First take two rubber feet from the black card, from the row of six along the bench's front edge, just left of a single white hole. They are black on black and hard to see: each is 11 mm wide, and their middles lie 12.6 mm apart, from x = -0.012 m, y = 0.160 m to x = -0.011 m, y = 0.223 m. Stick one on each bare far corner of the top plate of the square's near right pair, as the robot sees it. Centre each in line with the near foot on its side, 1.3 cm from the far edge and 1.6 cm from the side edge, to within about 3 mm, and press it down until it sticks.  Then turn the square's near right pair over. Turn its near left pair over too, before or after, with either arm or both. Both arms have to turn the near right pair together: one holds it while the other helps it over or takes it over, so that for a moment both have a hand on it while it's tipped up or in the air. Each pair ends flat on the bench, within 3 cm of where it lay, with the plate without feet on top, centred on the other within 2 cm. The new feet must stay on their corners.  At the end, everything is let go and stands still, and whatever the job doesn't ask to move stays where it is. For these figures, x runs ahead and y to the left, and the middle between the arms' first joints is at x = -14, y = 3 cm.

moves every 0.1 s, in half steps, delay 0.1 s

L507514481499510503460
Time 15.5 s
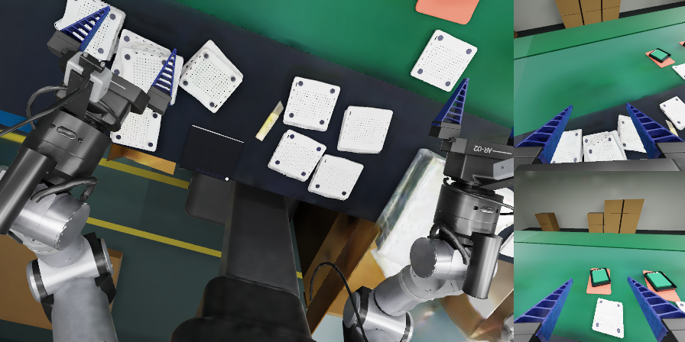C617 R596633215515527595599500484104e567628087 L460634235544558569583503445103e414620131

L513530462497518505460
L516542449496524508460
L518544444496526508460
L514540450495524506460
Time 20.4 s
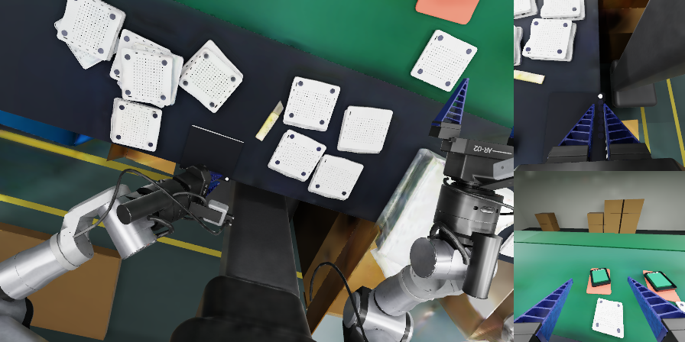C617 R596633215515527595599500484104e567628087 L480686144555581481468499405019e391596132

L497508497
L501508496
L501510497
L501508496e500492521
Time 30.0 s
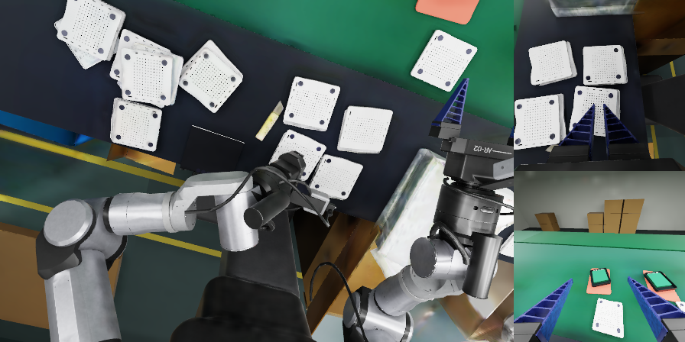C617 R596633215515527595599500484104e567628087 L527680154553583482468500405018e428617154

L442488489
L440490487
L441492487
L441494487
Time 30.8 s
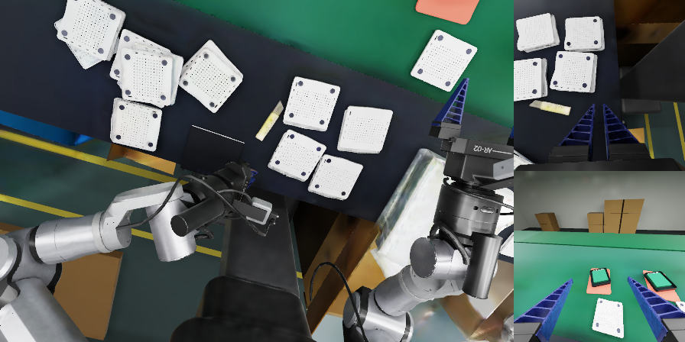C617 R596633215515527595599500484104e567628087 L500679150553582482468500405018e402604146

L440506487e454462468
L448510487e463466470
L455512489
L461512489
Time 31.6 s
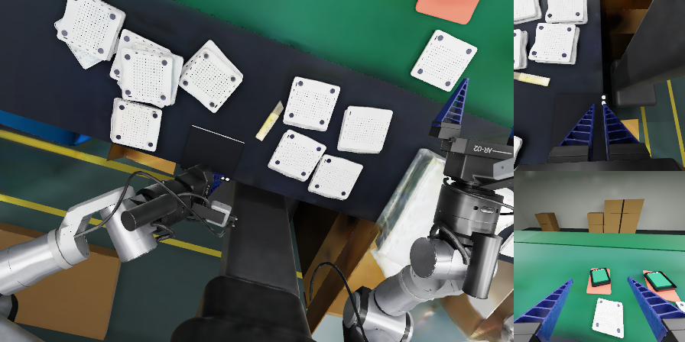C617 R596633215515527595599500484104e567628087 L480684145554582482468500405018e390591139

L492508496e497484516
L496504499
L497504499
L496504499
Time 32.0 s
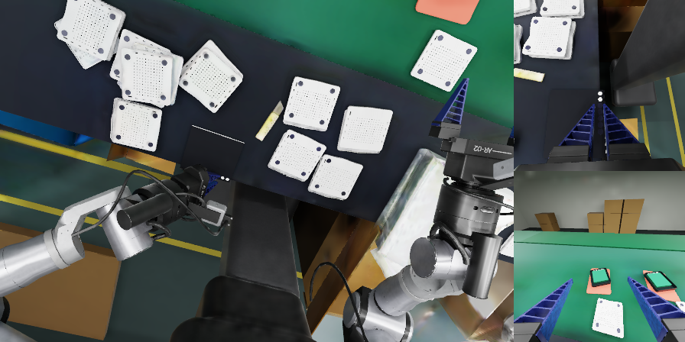C617 R596633215515527595599500484104e567628087 L478686144554582482468500405018e389589140

L495506497
L497502499e500488515
Le501490516
L506498505
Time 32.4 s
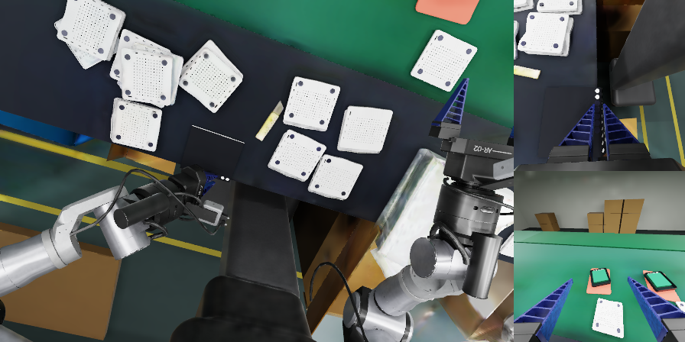C617 R596633215515527595599500484104e567628087 L476687143553582481468499405018e389588141

L508498504
L508496504
L505498503
L505498503
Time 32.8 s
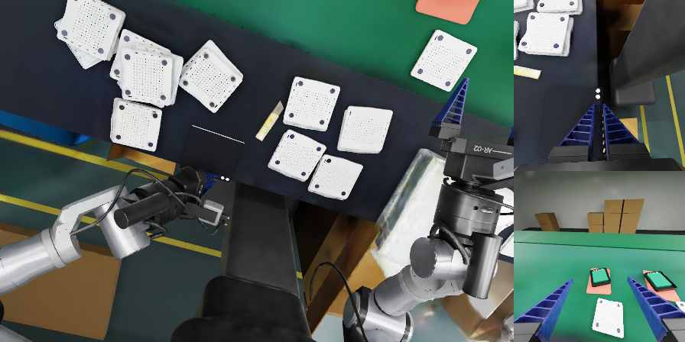C617 R596633215515527595599500484104e567628087 L477687144554582482468500405018e389588142

hold
hold
hold
L502504499
L504510499
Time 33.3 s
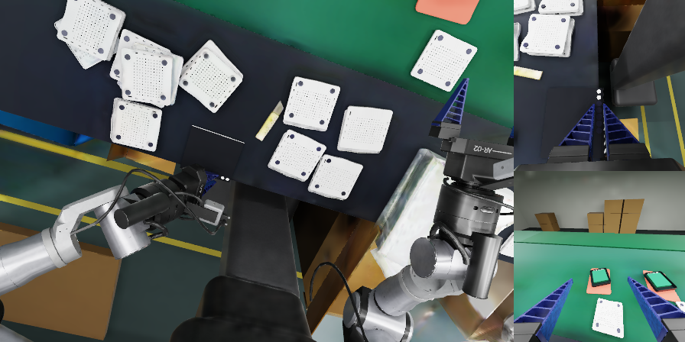C617 R596633215515527595599500484104e567628087 L477687144554582482468500405018e389588142

L500508500
L498508501
L498510501e505496515
L500506500e503496516
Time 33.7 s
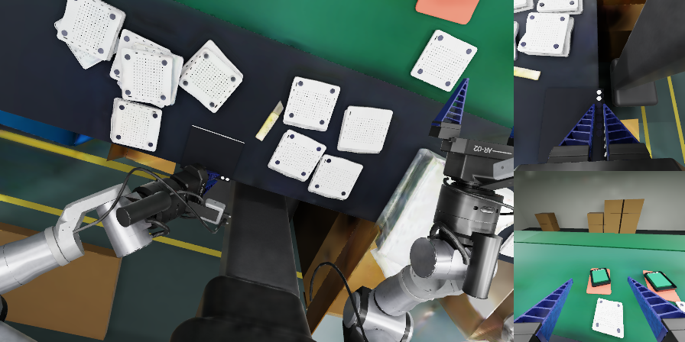C617 R596633215515527595599500484104e567628087 L478689144555582482468500405018e390589142

L496502501
L496502501
L496502501
L496502501
hold
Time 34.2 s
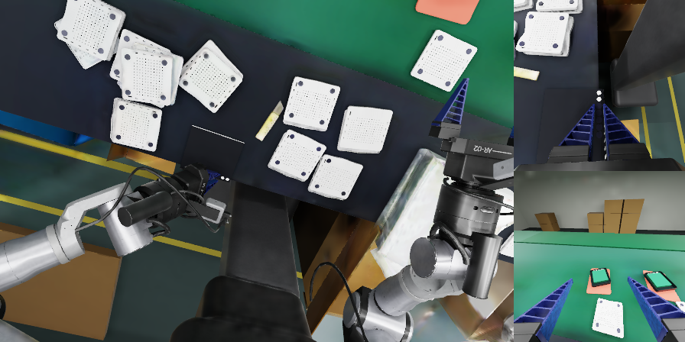C617 R596633215515527595599500484104e567628087 L478689144554582482468500405018e390589144

hold
hold
L500500500500500500488
L500500500500500500488
L500500500500500500495
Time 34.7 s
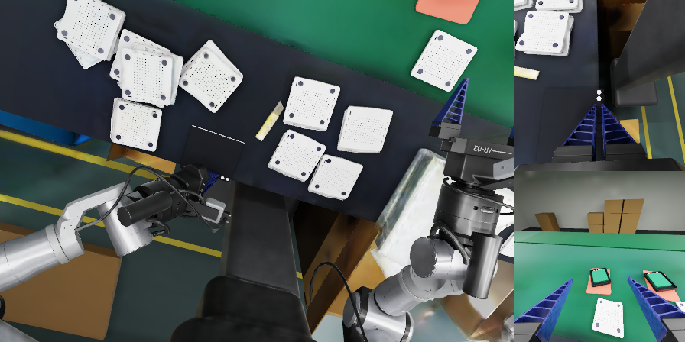C617 R596633215515527595599500484104e567628087 L477689144554582482468500405011e390589144

hold
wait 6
L500494500
L500490500
L515476502
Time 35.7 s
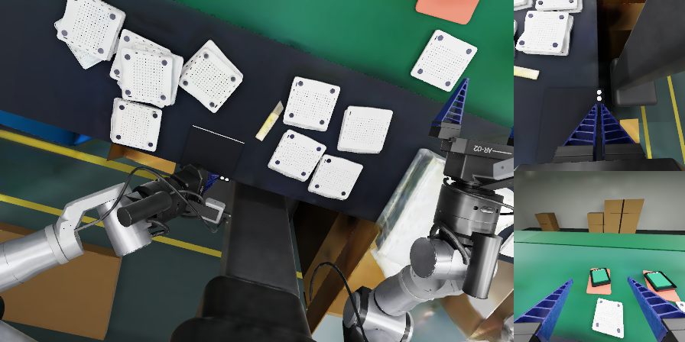C617 R596633215515527595599500484104e567628087 L477688144554582482468500405010e391589144

L530464503
L553462509
L569468508
L576472508
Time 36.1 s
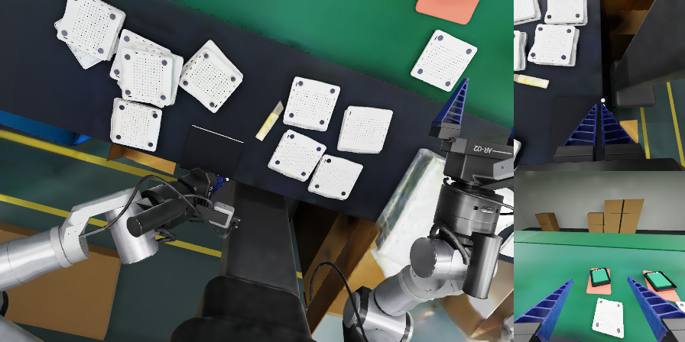C617 R596633215515527595599500484104e567628087 L486682145553583481468499405010e393592146

L576476508
L576482510
L576484508
L544490505
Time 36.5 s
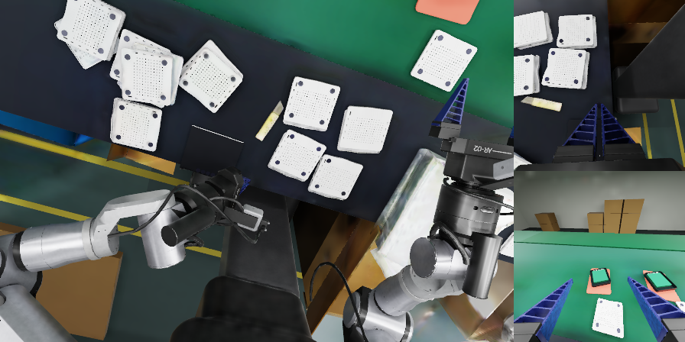C617 R596633215515527595599500484104e567628087 L501678146554582481468500405010e401602149

L545494505
L561496506
L578490507
L544496505
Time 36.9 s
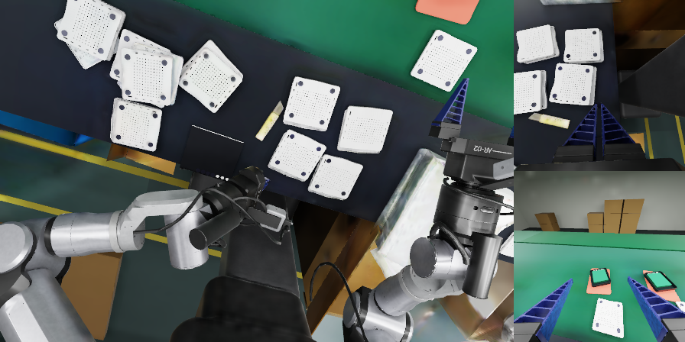C617 R596633215515527595599500484104e567628087 L512677147554582481468500405010e411609152

L543496503
L558498505
L577494505
L544500505
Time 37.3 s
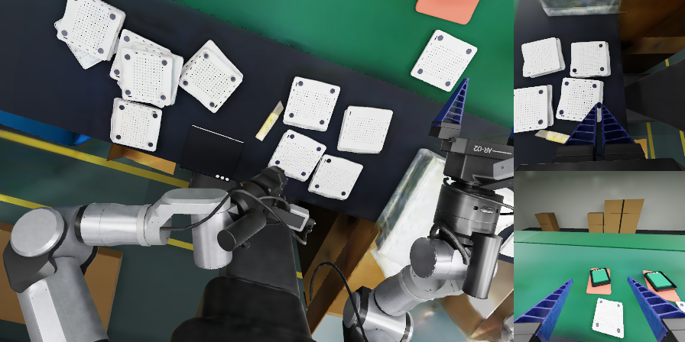C617 R596633215515527595599500484104e567628087 L521676148554582481468500405010e420613154

L544500505
L560502504
L577498505
L543502503
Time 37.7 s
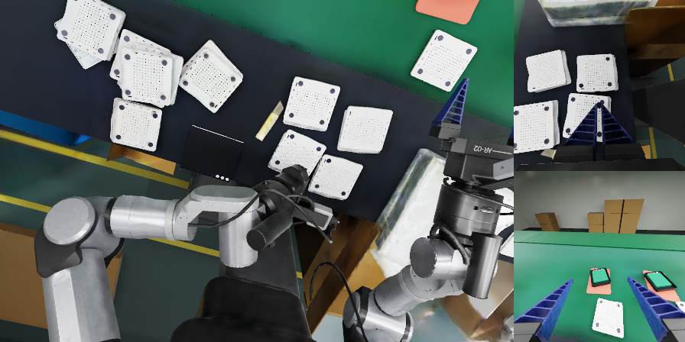C617 R596633215515527595599500484104e567628087 L533676149554582481468500405010e431617156

L544502505e542512495
L560506504
L577502505
L542504506
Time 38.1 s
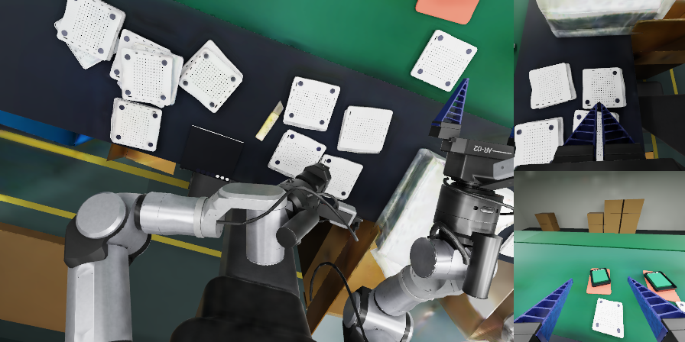C617 R596633215515527595599500484104e567628087 L546677149554582481468500405010e443619157

L539506503
L547510504
L553506502
L539508503
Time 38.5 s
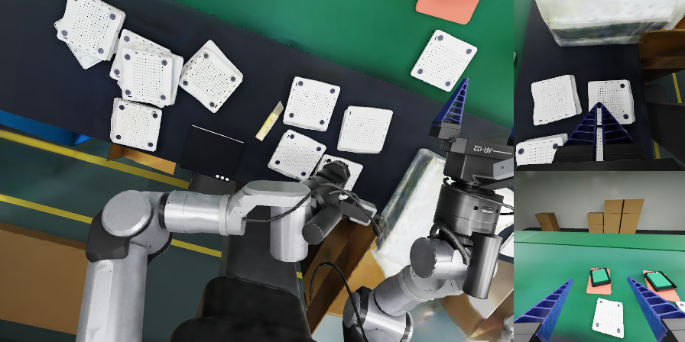C617 R596633215515527595599500484104e567628087 L553678150554582481468500405010e452619157

L532506501
L525508500
L521508502e517488516
L516508499e512486519
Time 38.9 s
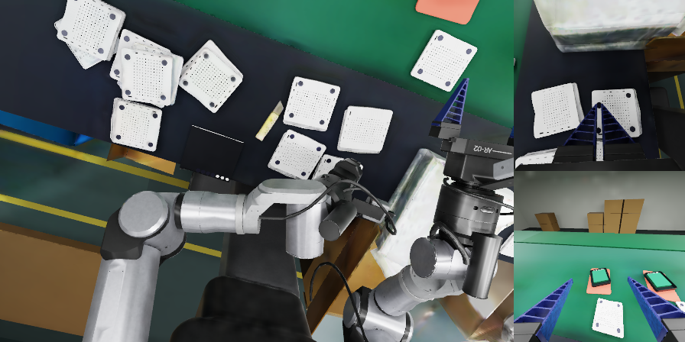C617 R596633215515527595599500484104e567628087 L559680150554582481468500405010e458619157

L511508501
L510508499
L514506498
L514506498
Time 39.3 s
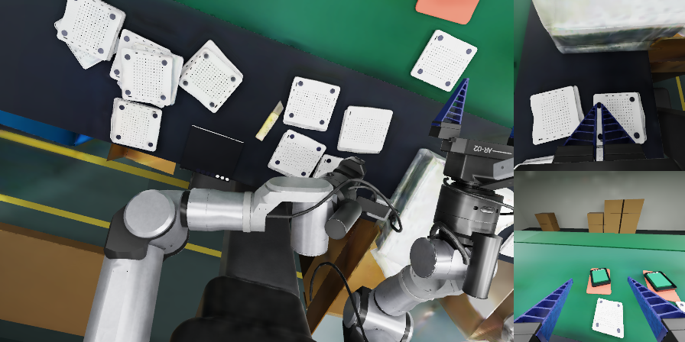C617 R596633215515527595599500484104e567628087 L562682150554582482468500405010e461617159

L510504497e507488515
L505500496e503488516
hold
hold
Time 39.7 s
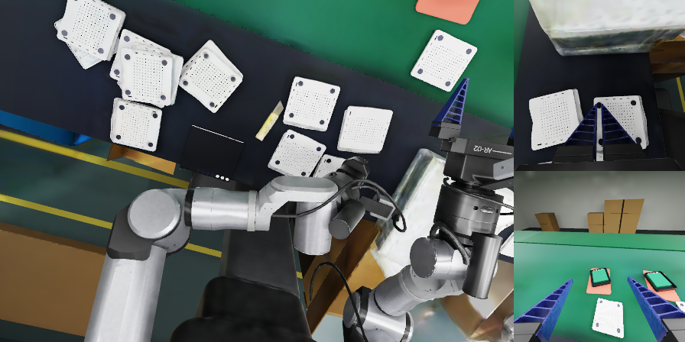C617 R596633215515527595599500484104e567628087 L563682150554582482468500405010e462616161

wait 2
L500504500
L500508500
L500514500
L501516497
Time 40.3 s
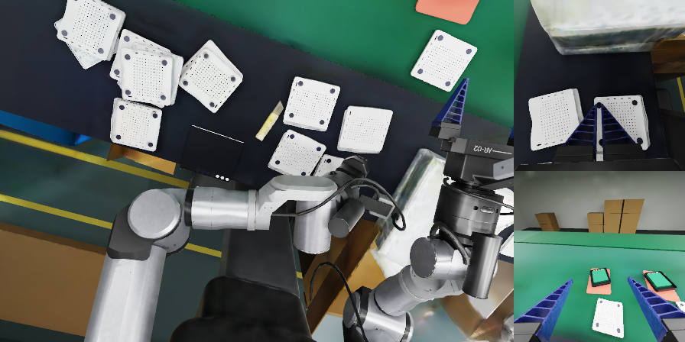C617 R596633215515527595599500484104e567628087 L563683151554582482468500405010e462615161

L501510496e500492508
L499510496e500490513
L499510503
L498512501
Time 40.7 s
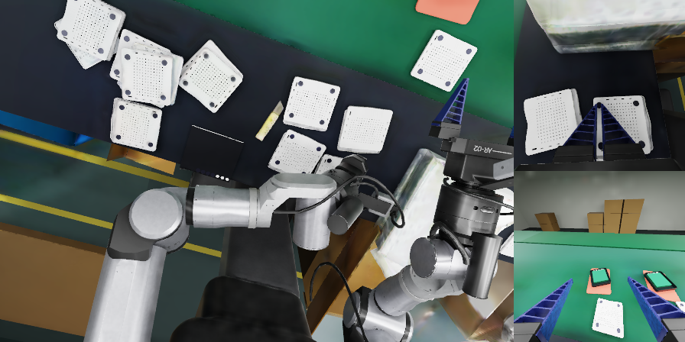C617 R596633215515527595599500484104e567628087 L563686150554582482468500405010e462615162

L499508498
L499506496
L497508497
L497506497e497494509
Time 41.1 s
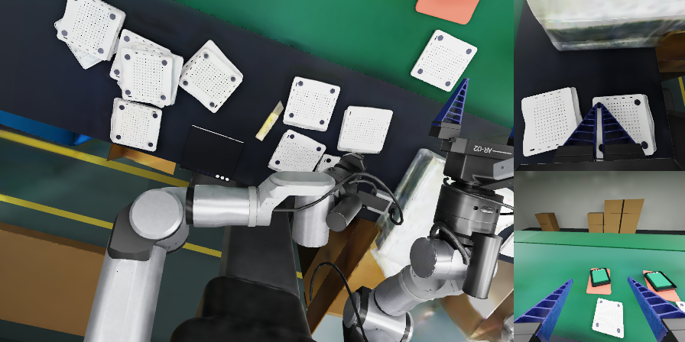C617 R596633215515527595599500484104e567628087 L563687151554582482468500405010e462615162

L497504497e499494509
L496504499
L496504499
L496504499
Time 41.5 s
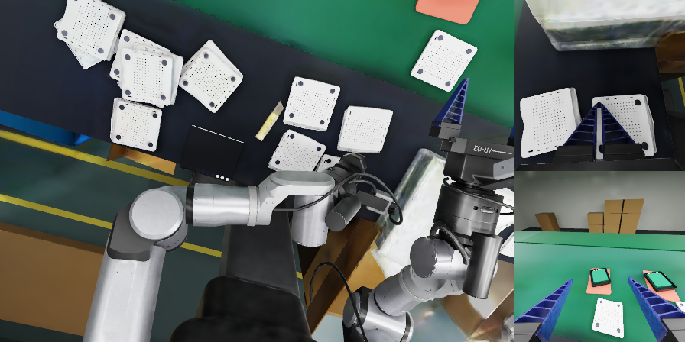C617 R596633215515527595599500484104e567628088 L563687150555582482468500405010e462614163

L496504499
L496504499
L496504499
R500502492493504504460 L498500501500500500509
R502506485485506511460 L500498500500500500509
R501500477478510517460e524494518 L502494499500500500507
R503502470474514518460e536490522 L501488497
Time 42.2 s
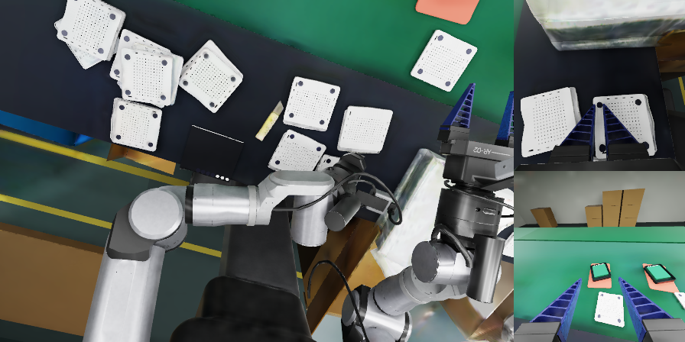C617 R596635212517536592598505480064e567628089 L563687150554582482468500405017e462614163

R496500468474512517460 L500484500496494501533
R494502466472514519460 L503482501494488500532e497490511
R498500465474516518474e536484535 L500480500490482501520e495492510
R493500464475516520492e547480531 L495478497489478504500
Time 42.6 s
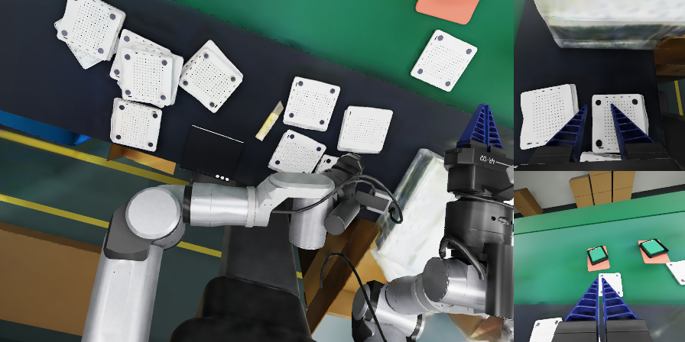C617 R595637204519559578593515466000e572626096 L561685150554583482476495403049e461613164

R491504459474514518500 L492478494487476504500
R488502460475516520500 L489480491487478504500
R489504457475518520500e529480533 L489482493486478502500
R486504456475518520500e537476526 L491482492486476502500
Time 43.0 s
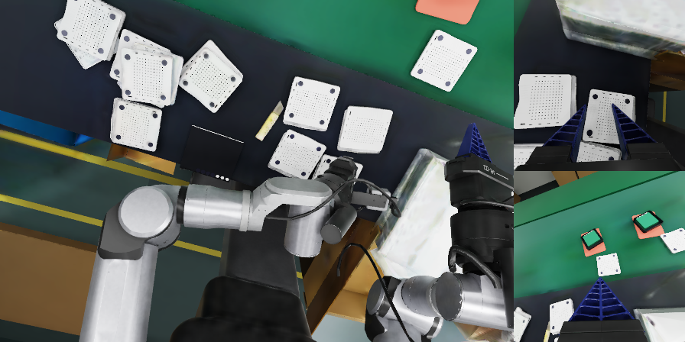C617 R593639196518574565586520453000e578622102 L558682149553583483491486401050e459614163

R489510451474520518500 L487486492487476504500
R485510452477520520500 L488486489487476504500
R484512448477520520500e618428482 L489488491485476505500
R491514444476522516500e598428486 L489486491486476502500e485502498
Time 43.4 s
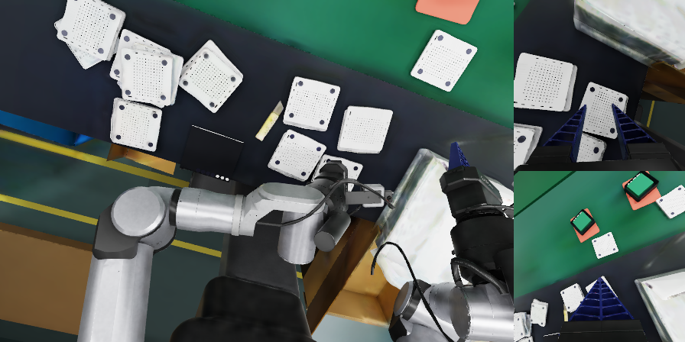C617 R589641185513587548574524437000e590615104 L555681147552584484509476403050e455616162

R485514446478522517500 L487486492486476502500e483502499
R483514447478522517500 L488488487487478504500
R480518443479524519500e538464488 L488490489487476504500
R483518445480526517500 L488490489486476502500
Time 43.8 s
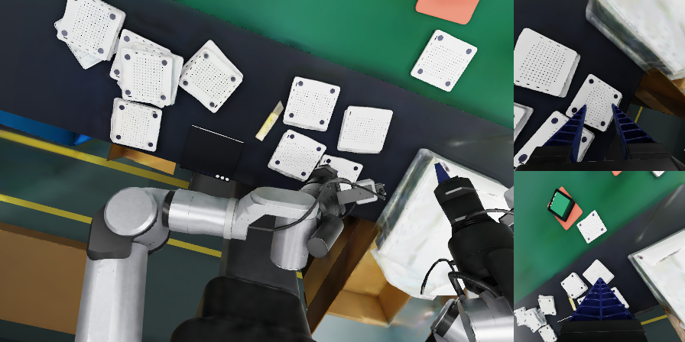C617 R585644172505595529556521420000e604605101 L551679145551585485529466411050e452617160

R481522445482528516500 L488490489486476502500
R476524443482528516500e514492477 L488490489487476504500
R478526442482530516500e514492471 L488490489487476504500
R479528446484530515500 L488490489487476504500
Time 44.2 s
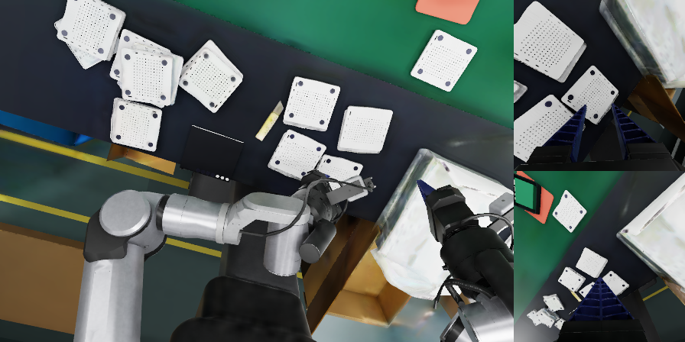C617 R581648162499598518537517409000e607602097 L547678143550585485544460420050e449620157

R478530448486532515500 L486492490486476502500
R476530451488534514500e506498460 L486494490486476502500
R477534455489534512500e512490458 L486496490487476504500
R482540455488532510500 L488494489487476504500
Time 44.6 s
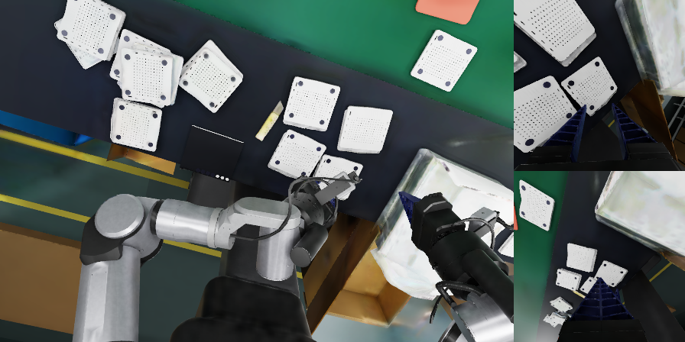C617 R576654152492599509512510401000e608603090 L543678140549586485559455433050e446622153

R479544458490534509500 L488494489487476504500
R480544464492536509500e501498458 L488496489486476502500
R482546470492536507500e507490462 L490498488486476502500
R488550468490536503500 L488500489485476505500e487506485
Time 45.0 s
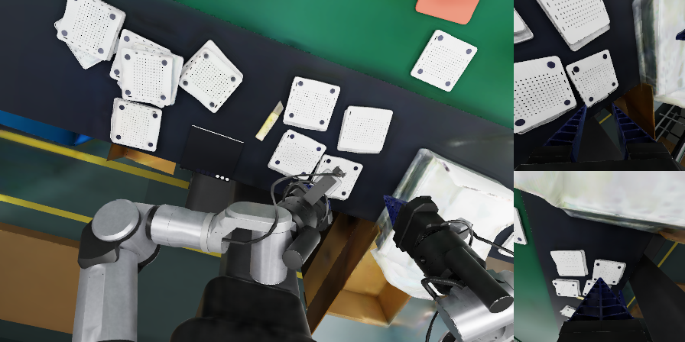C617 R572664144487599505482503402000e607604081 L539678137548586485572451451050e443624148

R488558474494524502500 L493502490487478504500e490504488
R486558481499512503500 L496504493490484503500
R491550486499506503500e495504483 L498504494494488500500
R494540487496504501500e499500490 L501502497496490499500
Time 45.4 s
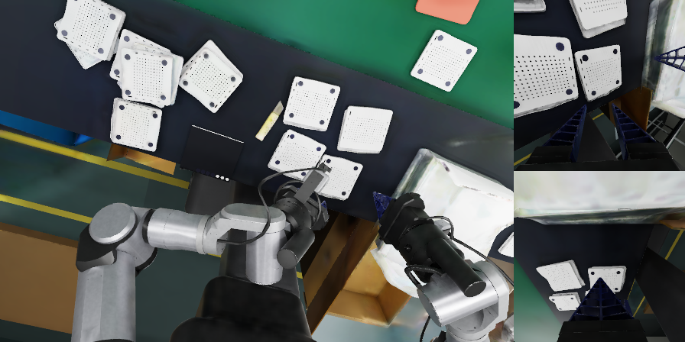C617 R570674141487599505471501404000e605606076 L537679136547587484579450463050e441625146

R500532492 L504500499496492499500
R497526497 L507500502496492499500
R497522499 L507500502497494499500
R499520498 L506498500498496501500
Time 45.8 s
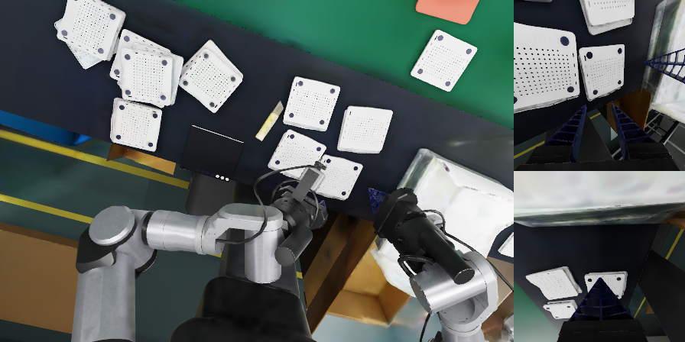C617 R570680140487599504469500405000e604607075 L537681135547587484581450469050e441625144

R499516498 L506498500498496501500
R499516498 L507498502499496498500
R497514499 L508498504499496498500e499496509
R497514499 L507498502497496499500e499496511
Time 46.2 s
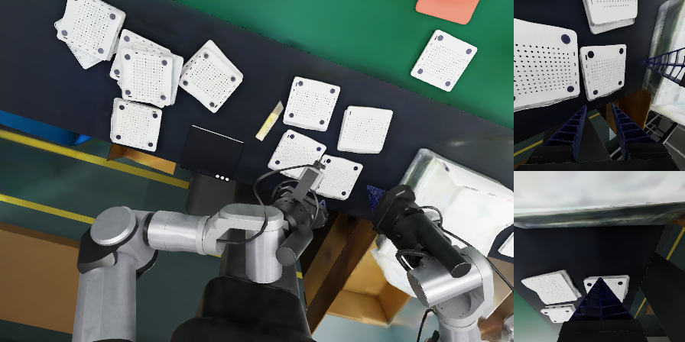C617 R570683140487599504469500405000e603607075 L537681135547587484582451471050e441626144

R497512499 L505498503
R499508498 L505498503
R499504498 L505496503
L505496503
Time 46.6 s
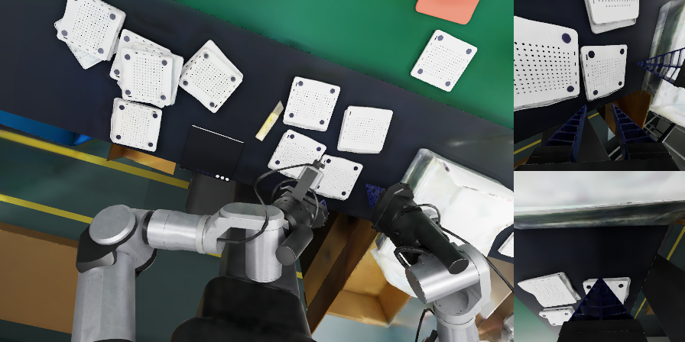C617 R570684140487599504469500405000e603608075 L537681135547587484582450472050e441625145

L504498501
L504498501
hold
hold
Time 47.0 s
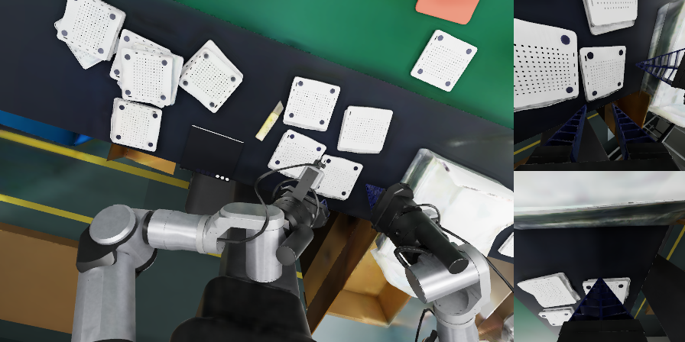C617 R570684140487599504469500405000e603608075 L538681135547587484582450472050e441625145

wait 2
R501504502502496499500 L502508499500494500500
R500510506503494501500 L504516499500490500500
R501510504 L498514494
R501510502 L496514495
R499512503 L499516498
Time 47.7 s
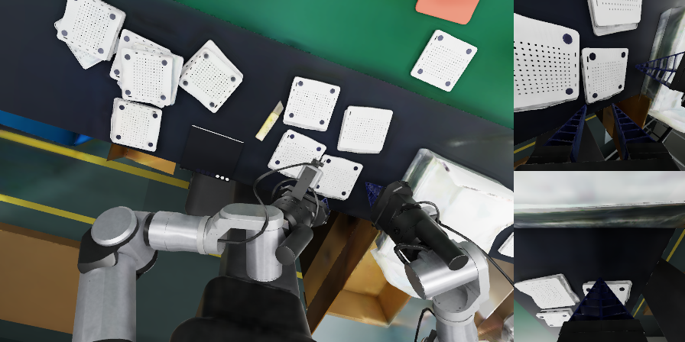C617 R570687141486599504472500404000e602608075 L539683135549586486583449476050e441626143

R499508503 L497514499
R501508502 L497510499
R501510502 L497512497
R501510502 L497514497
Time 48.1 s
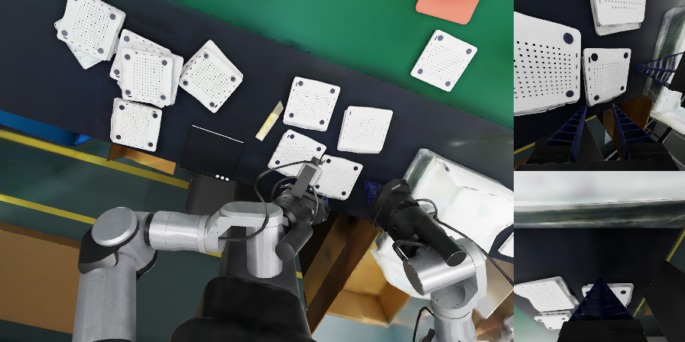C617 R570689141486599505472500404000e602609075 L539685135549586486583450476050e441626143

R500508500 L497512499e499496509
R500506500 L497508499e497496511
R500504500 L494508502
L494506500
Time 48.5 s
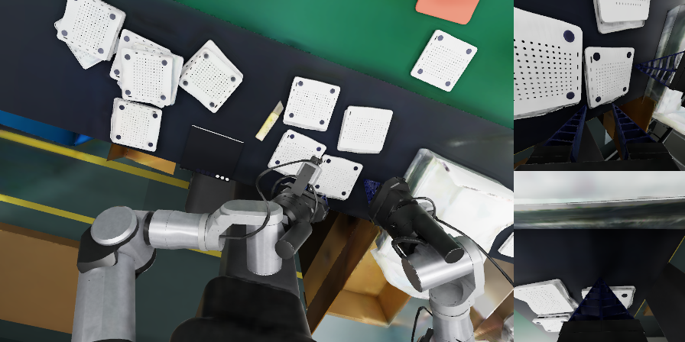C617 R570690141486599505472501404000e602609075 L539686135549586486583449476050e440626144

L494504500
L494504500
L494504500
L494504500
L494504500
L496504499
L496504499
R500498500 L497502499
R500496500 L499500498
R500496500 L508500498
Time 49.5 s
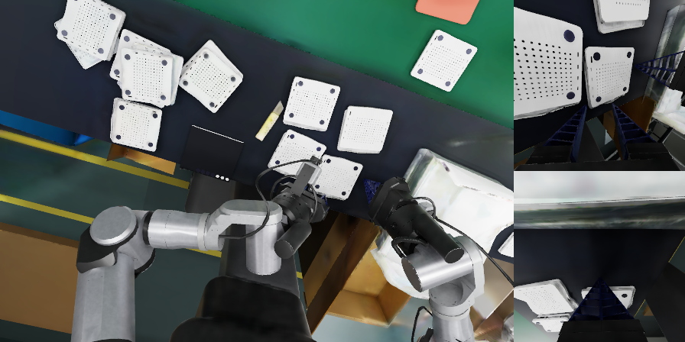C617 R570690141486599505472501404000e601609075 L539686135549586486583449476050e440625144

R500496500 L517502495
L519500494
L518500497
L520500498
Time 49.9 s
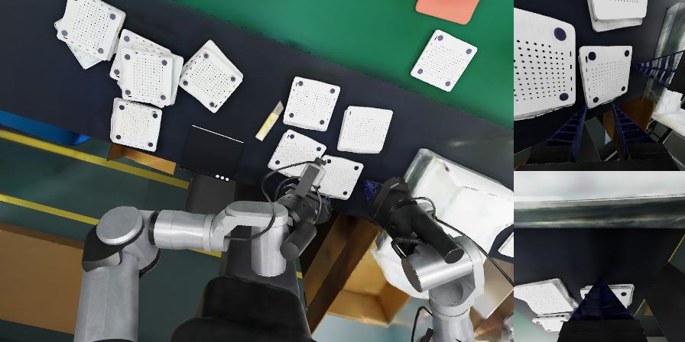C617 R570690141486599505472500404000e602609075 L541686134548586486583450476050e443626144

L522500497
L516500499e515494516
R501500502 L511500507e510492524
R501500504 L507500517
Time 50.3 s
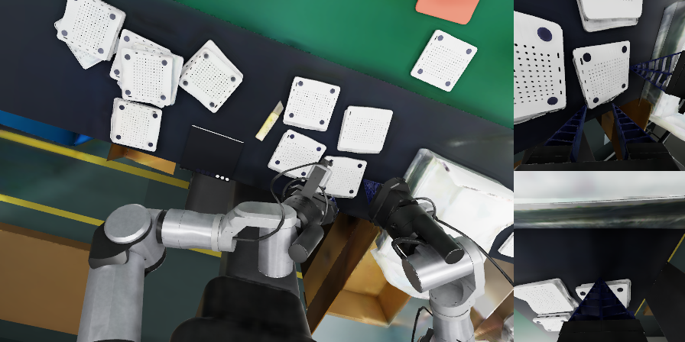C617 R570689141486599505472500404000e602609075 L544687134548587486583450476050e446626145

L507500523
L506500525
R501500502 L505500524
R501500504 L505500524
